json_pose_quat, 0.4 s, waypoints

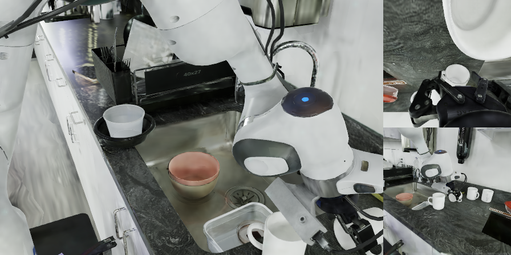R 601 -174 180, 43 -7 -90, 16 99 0, 87. Camera 86 -514 727, 39 77 -50, 89 -45 0
{"arm": {"position": [0.601, -0.174, 0.180], "rotation": [0.220, 0.079, 0.972, -0.020], "gripper": 0.087}}

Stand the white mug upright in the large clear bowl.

{"arm": {"position": [0.602, -0.174, 0.179], "rotation": [0.221, 0.079, 0.972, -0.020]}}
